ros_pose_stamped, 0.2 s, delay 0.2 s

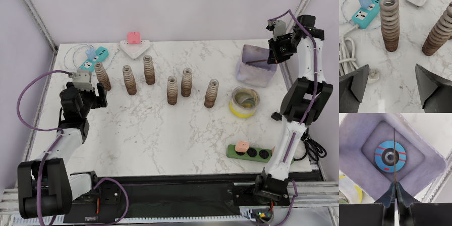R 530 -392 139, 52 31 -79, 49 -87 -1, 3. L 360 323 143, 95 -4 -30, -4 -100 0, 76. Camera -184 15 936, 49 1 -87, 2 -100 -1
right_pose: {position: {x: 0.5305, y: -0.3916, z: 0.1387}, orientation: {x: -0.916, y: -0.240, z: -0.308, w: 0.088}}
right_gripper: {position: 0.0025}
left_pose: {position: {x: 0.3596, y: 0.3227, z: 0.1425}, orientation: {x: 0.805, y: -0.017, z: 0.593, w: 0.013}}
left_gripper: {position: 0.0755}

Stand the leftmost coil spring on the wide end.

right_pose: {position: {x: 0.5261, y: -0.3850, z: 0.1402}, orientation: {x: -0.916, y: -0.254, z: -0.298, w: 0.089}}
right_gripper: {position: 0.0204}
left_pose: {position: {x: 0.3595, y: 0.3225, z: 0.1423}, orientation: {x: 0.805, y: -0.016, z: 0.593, w: 0.013}}
left_gripper: {position: 0.0759}
